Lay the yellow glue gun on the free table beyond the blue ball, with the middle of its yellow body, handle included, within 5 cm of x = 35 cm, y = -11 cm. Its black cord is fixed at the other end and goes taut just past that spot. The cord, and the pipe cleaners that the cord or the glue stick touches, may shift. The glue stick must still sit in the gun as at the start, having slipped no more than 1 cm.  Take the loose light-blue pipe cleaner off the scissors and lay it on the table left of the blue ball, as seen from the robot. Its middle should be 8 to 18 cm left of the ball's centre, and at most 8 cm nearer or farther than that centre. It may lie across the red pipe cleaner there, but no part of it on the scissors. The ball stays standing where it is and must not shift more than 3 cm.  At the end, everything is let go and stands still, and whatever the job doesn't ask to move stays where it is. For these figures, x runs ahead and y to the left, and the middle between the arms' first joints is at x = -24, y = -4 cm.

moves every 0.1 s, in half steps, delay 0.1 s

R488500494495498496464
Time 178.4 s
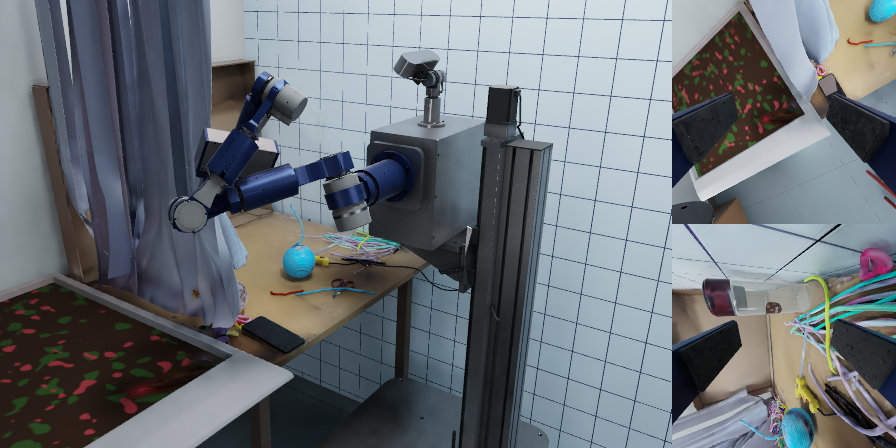C520 R542687772426538556531592478087e625672664 L440613576462587533590525537086e436601524

R474504484488496494464
R446502473475494486485
R422504460462490478500
R407500456457488474500
R400500454454488474500
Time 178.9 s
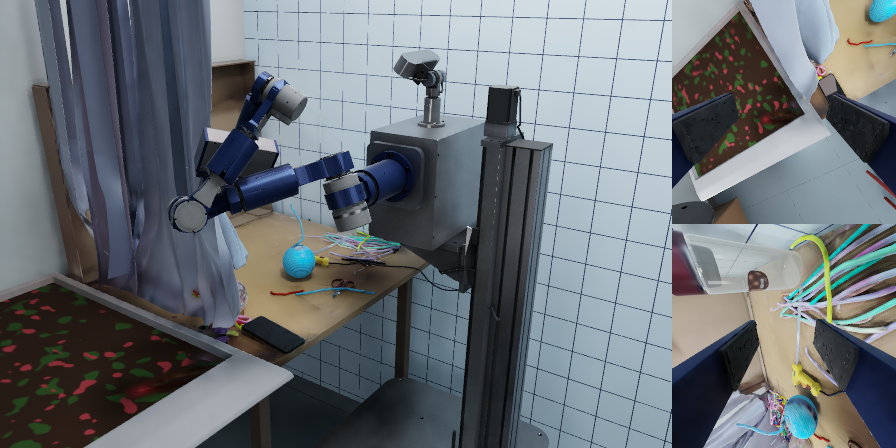C520 R530689766430559541544580459052e604675673 L440613576462587533590525537086e436601524

R396496452452488475500
R396498449451488474500
R396498449451488474500
R398496451454488474500
R402496450454486474500
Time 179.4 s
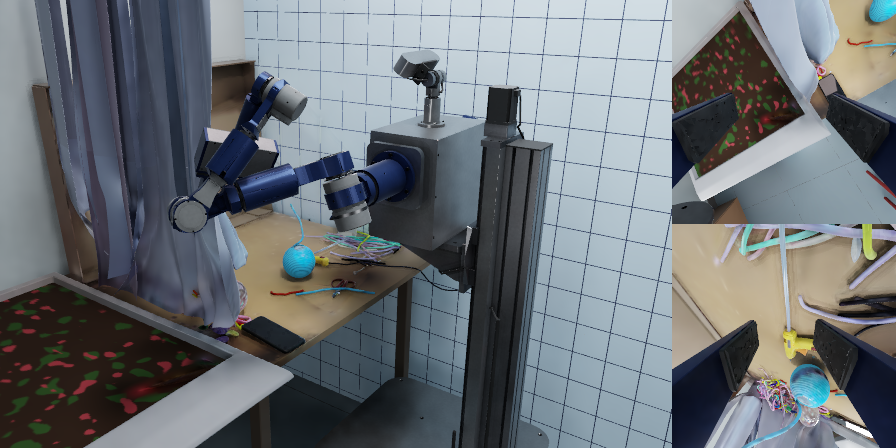C520 R503691753447585501564542435052e565663695 L440613576462587533590525537086e436601524

R404496449454486474500
R421496459462490478500
R435496468468492483500
R459498481479494488500
R476496488488496494500
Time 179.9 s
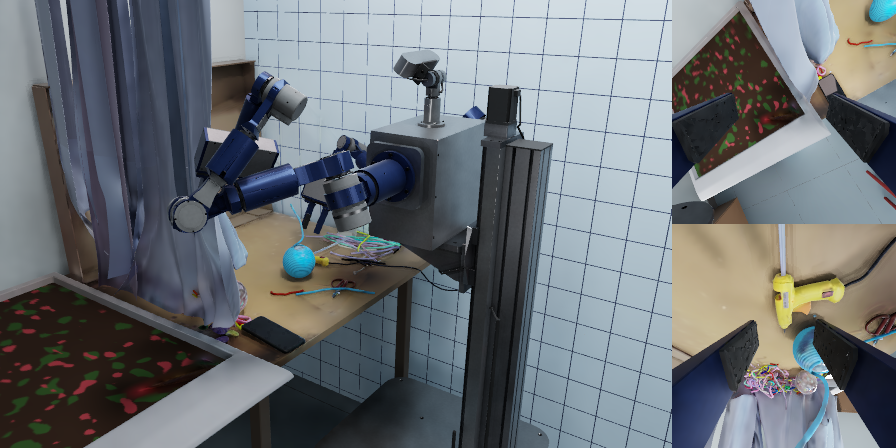C520 R482691742465587466574504433052e548645712 L440613576462587533590525537086e436601524

R490498493493496497500
R498498497
hold
hold
hold
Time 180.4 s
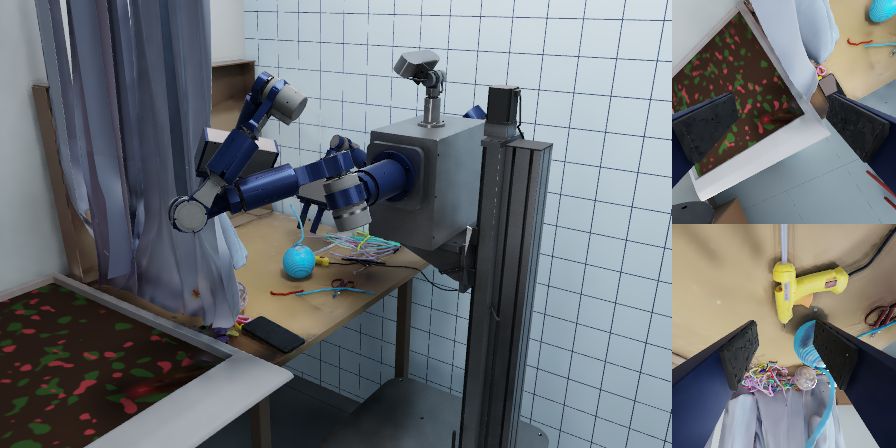C520 R480691741468587462575499434052e546642715 L440613576462587533590525537086e436601524

R498514494500500500494
R493528490498500501494
R486548481494498505500
R480560472491496509500
R478562469491496509500
R478560469490496507500
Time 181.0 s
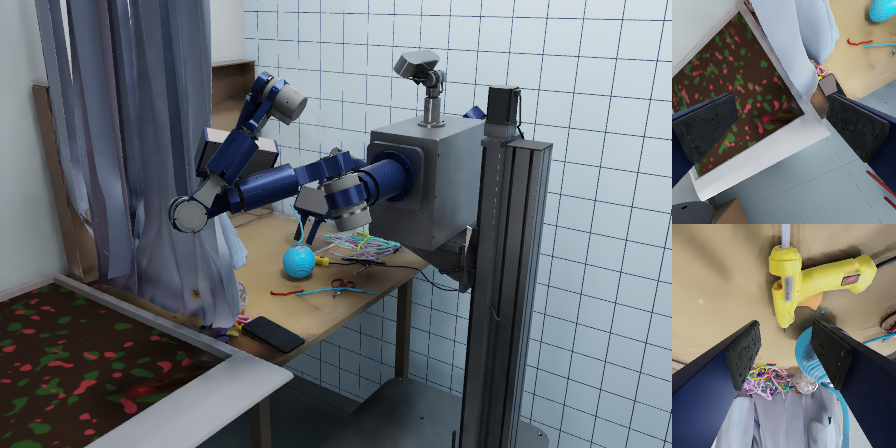C520 R476701736465584458576500435047e548645714 L440613576462587533590525537086e436601524

R480552472494498505500
R482544476
R485534479
R487528482
R492518489
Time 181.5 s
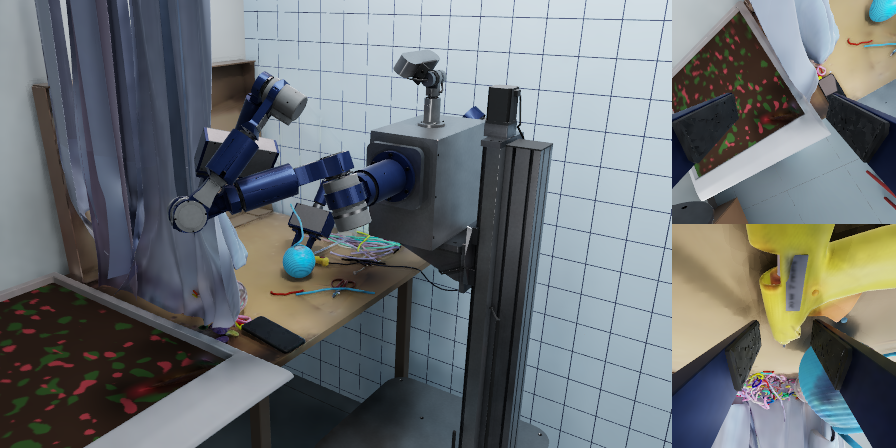C520 R472712731463581455577500436047e549648714 L440613576462587533590525537086e436601524

R494510492
R498506497
hold
hold
hold
